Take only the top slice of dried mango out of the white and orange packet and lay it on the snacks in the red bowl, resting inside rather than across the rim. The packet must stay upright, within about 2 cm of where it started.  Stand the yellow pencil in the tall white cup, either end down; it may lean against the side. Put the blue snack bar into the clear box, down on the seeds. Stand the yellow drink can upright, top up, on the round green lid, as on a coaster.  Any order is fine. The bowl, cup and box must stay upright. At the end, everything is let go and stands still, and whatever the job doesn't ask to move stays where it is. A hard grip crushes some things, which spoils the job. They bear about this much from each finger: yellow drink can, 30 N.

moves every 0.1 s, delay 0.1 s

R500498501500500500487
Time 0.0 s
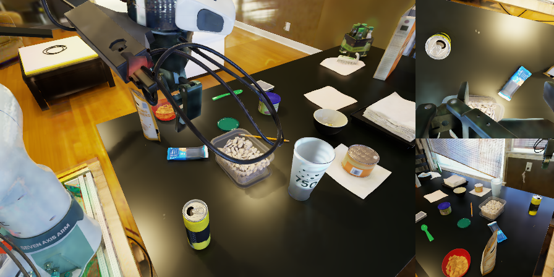C541 R475562337484598513435479573087e375483285

R500495502500501500487
R501499508499502500490
R502502515499504499500
R504517532498510499500
R506532548497515498500
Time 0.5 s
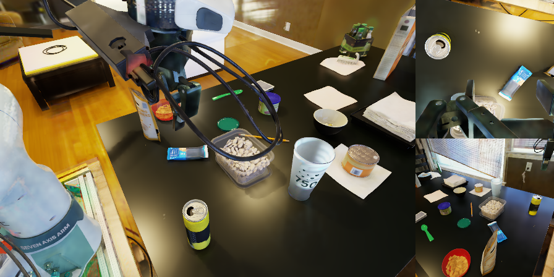C541 R476562339485598513437481575074e377482286

R506546558495521497500
R506555561493524497500
R506558560493527497500
R507559559493529497500
R507560558493529498500
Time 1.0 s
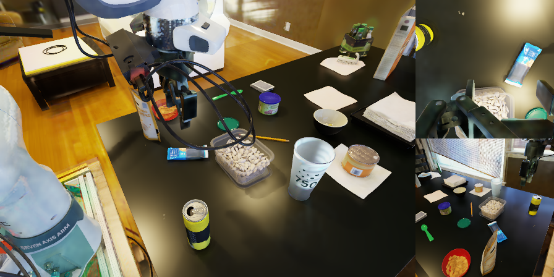C541 R478580361494599508461490591074e386475296

R507561557493529498500
R507562557494527498500
R507563557495525499500
R508562555496519500500
R510560551497514501500
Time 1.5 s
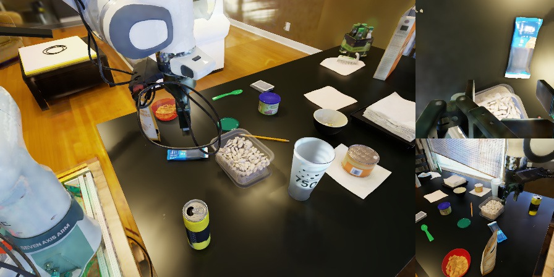C541 R478602380500600502492498600074e406470314

R512558543498508501500
R513555537499505501500
R511549529
R510543523
R508535517
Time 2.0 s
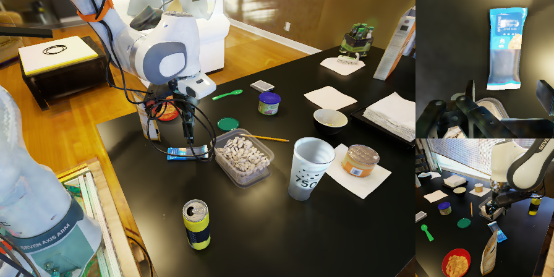C541 R480622392500600500498500600074e427472330

R507528512
R506521507
R506516504
R506510503
R505505503
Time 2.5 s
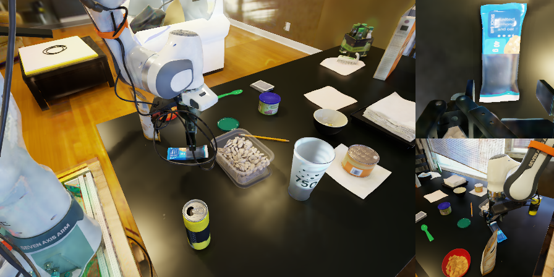C541 R481630394498600500498500600074e436476335

R505502503
R504500503
R504500502
R503500502
hold
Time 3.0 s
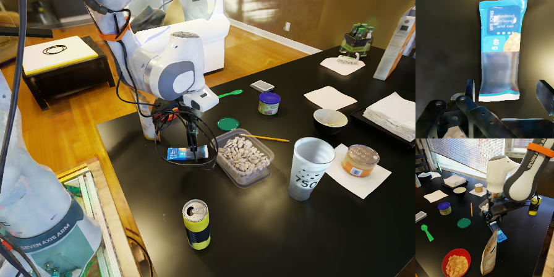C541 R482630395499600500499500600074e437477336

hold
hold
hold
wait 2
R499506499
R498512498
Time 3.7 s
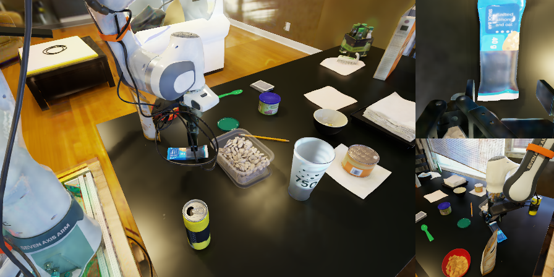C541 R482631395500600500499500600074e438478337

R497520498
R497526498
R497527498
R498526499
R499520500
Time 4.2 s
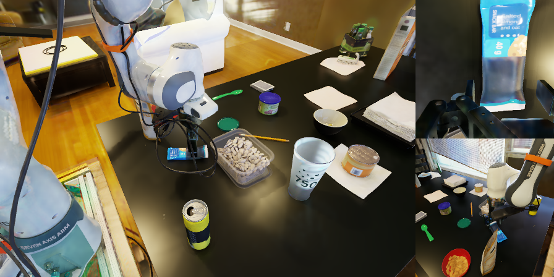C541 R481639394500600500499500600074e442480340

R500515501
R501508502
R501503502
hold
hold
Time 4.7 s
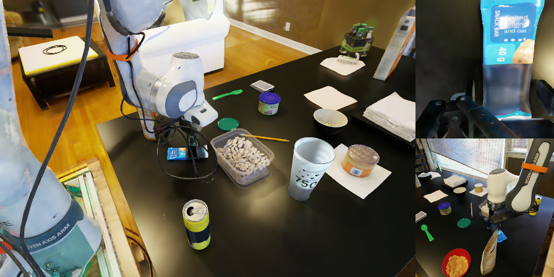C541 R481643394499600500499500600074e445483343

hold
hold
hold
R500499499500500500460
R500499499500500500460
R500499499500500500460
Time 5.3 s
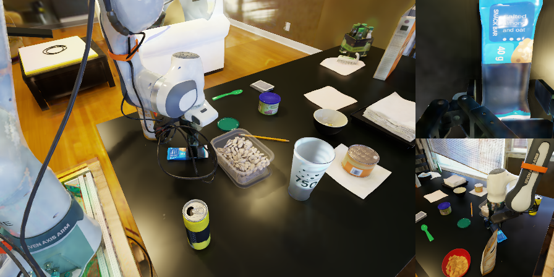C541 R481642394500600500499500600061e445483343

R500499499500500500460
R499499499500500500460
R499499499500500500460
R499499499499500500460
R499499498499500500460
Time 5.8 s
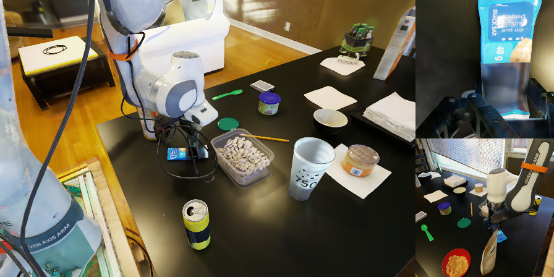C541 R481642395500600500499500600056e445483343

R497492498
R495484498
R490467497499502500490
R485452497500505500490
R487433493500513500490
R490419488500519500490
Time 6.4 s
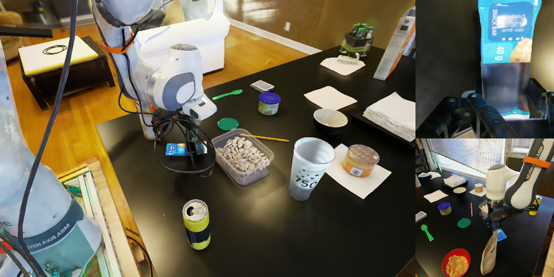C541 R480634396500600500504500600056e438479338

R504414481500526500490
R514414477500530500490
R530427472500534500490
R542440470501535501490
R555462471501536501490
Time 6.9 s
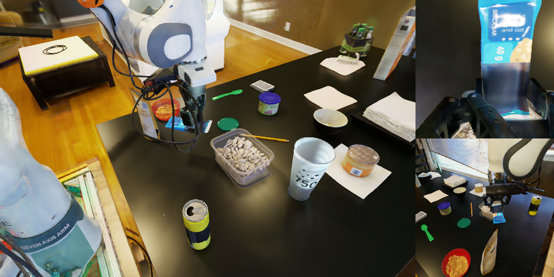C541 R488605388502600499540500592056e421470324

R564480474501536502490
R565502478501534503490
R565518481501531503490
R557531486500526504490
R552539491500522503490
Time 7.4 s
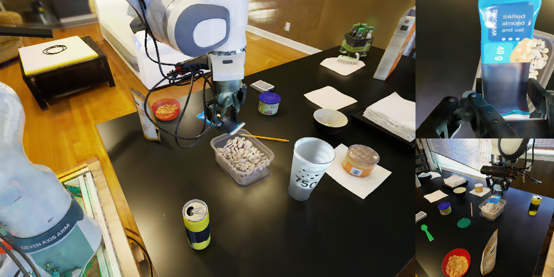C541 R511602377502600501575498566056e426471323

R540537497500516502490
R530533501500511501490
R519525504500506501490
R513517505500504500490
R509514505
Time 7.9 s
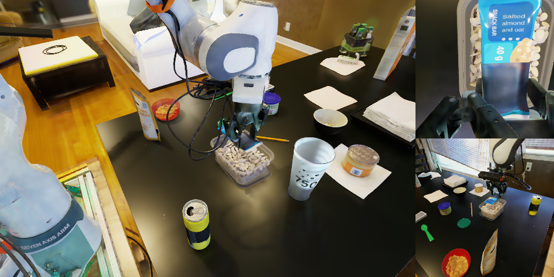C541 R520613374500600500584500554056e439475328

R507513505
R505510504
R505507504
R505505504
R505503504
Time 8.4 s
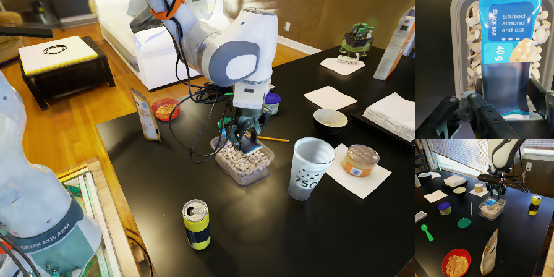C541 R521615375500600499585500553056e441476329

R505503504
R505503504
R504503503
R503503502
R501502501
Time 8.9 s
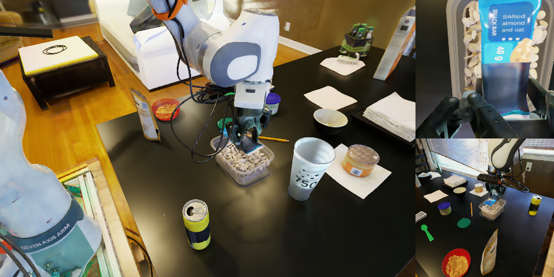C541 R522616375500600500585500553056e442477329

hold
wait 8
R500504499
R500510499
R500520499
R500530499
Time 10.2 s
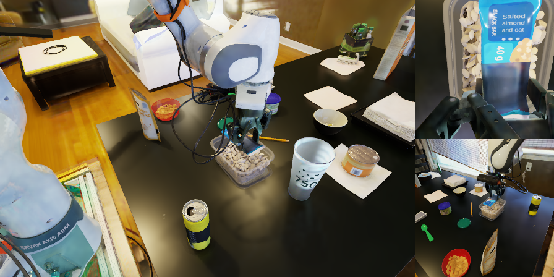C541 R523617376500600500585500553056e444478330

R499535498
R499535498
R500530497
R501524497
R501517498
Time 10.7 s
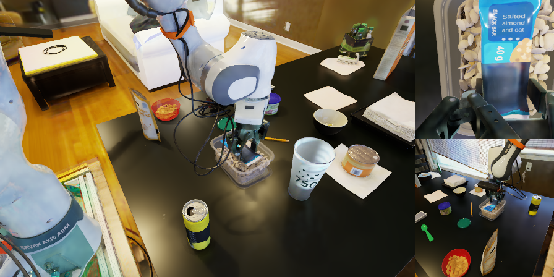C541 R522628376500600500584500554056e449481332

R502513498
R502508498
R502505498
R502503498
R502503499
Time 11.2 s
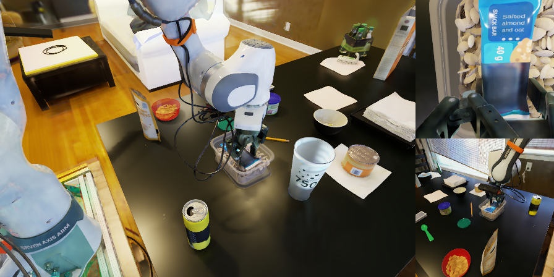C541 R522630375500600501584500554056e451483333

R502503499
R502503499
R501503500
R501502501
hold
hold
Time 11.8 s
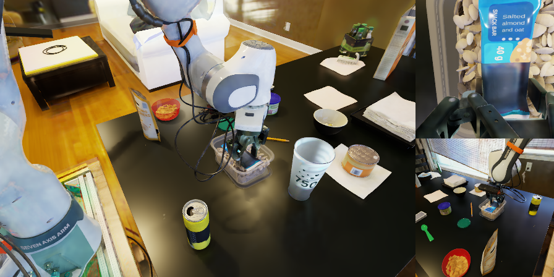C541 R523631375500600500585500553056e452483334

hold
hold
hold
R499501500500501501514
R499501500500501501511
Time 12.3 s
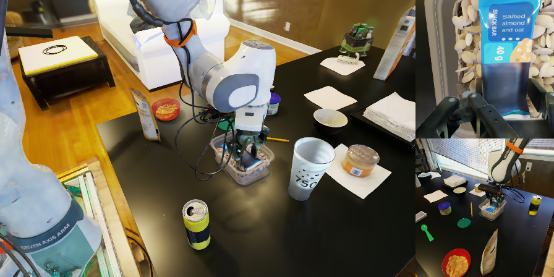C541 R523631375500600500585500553056e452483334

R499500500500500501511
R499500500500500501505
R500489500
R500478500
R498463500
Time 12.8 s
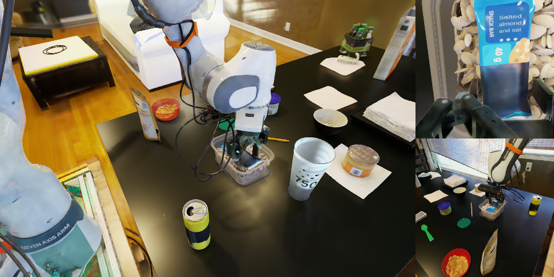C541 R523631376500600500585500553066e451483333

R495450499
R482440505
R468437512
R446439523
R428443530
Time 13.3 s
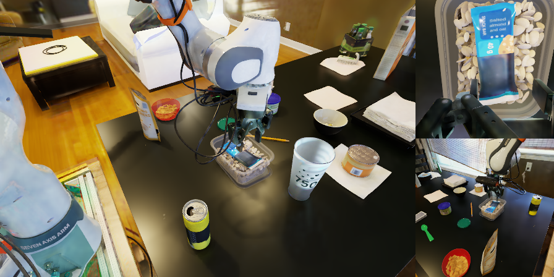C541 R521614379500600499585500553066e441477330

R416449533503500499500
R411454533504500496500
R410458530506499493500
R410461528507499492500
R413464528508498490500
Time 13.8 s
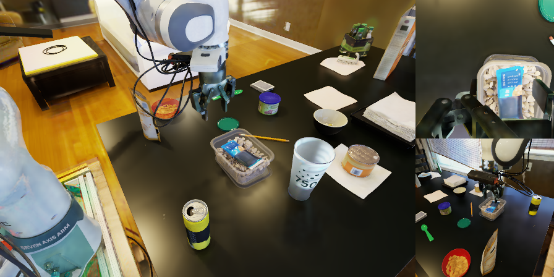C541 R492599397505600503583494555066e420471323

R415467528509498488500
R417470528510498487500
R419472527510498487500
R422474526510499487500
R425476526509499488500
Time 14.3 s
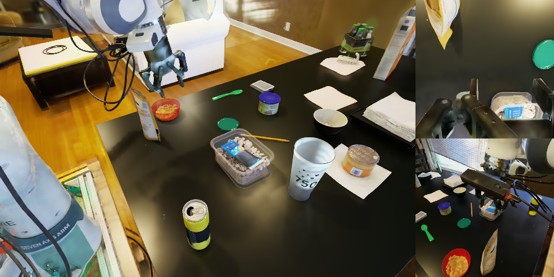C541 R461588413519597514578477558066e400470314

R433481524508499489500
R440485522507500491500
R458491514506500493500
R473496508504501495500
R488501503503501497500
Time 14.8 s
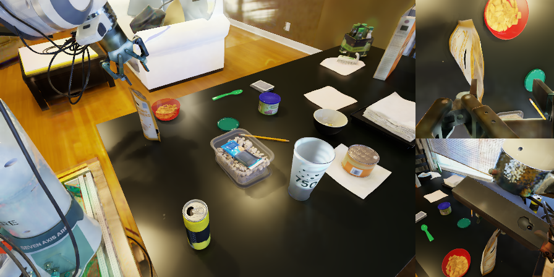C541 R437583423528594522574465557066e389472308

R496504500
R502508498
R504512497
R505511496
R505509496
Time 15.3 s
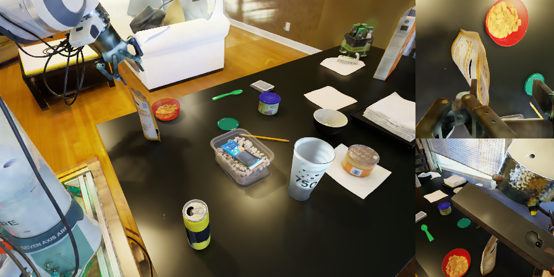C541 R435585424528593523574464556066e388472308

R505506496
R505504496
R505503496
R504503496
R503501497
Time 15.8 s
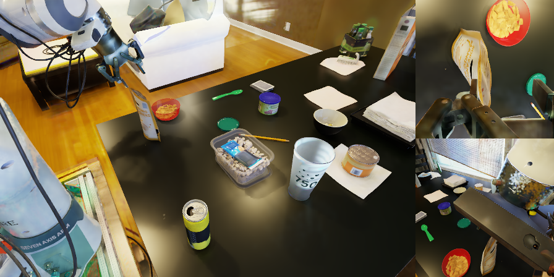C541 R436586424528593523574463556066e388472309

R502499498
R501498499
R501497499
R501498499
R500498499
hold
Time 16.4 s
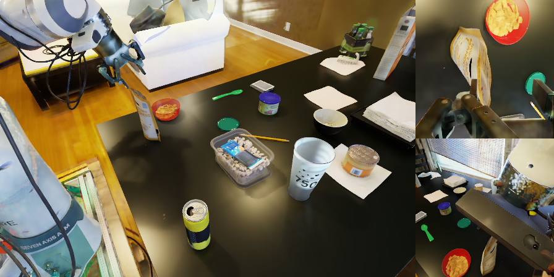C541 R436586423529593523574463556066e387472309

hold
hold
hold
hold
R500501500499500500460
R500500500499500500460
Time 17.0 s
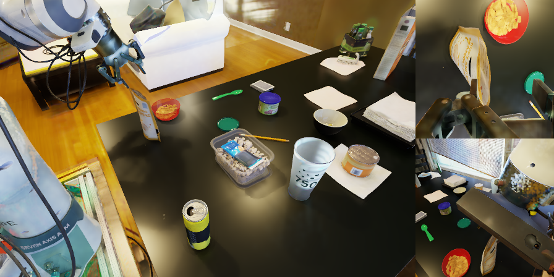C541 R436586423530593523574462556063e387473309

R500500500499500500460
R500500500499500500460
R500500500499500500460
R500500500499500500466
R500502499500500500476
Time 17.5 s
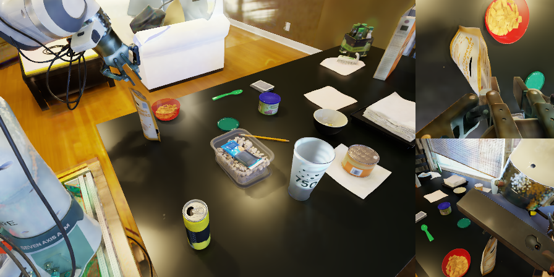C541 R436586423530593523574462556014e387473309

R500505499500500500486
R500510498
R500514497
R499518498
R499519500
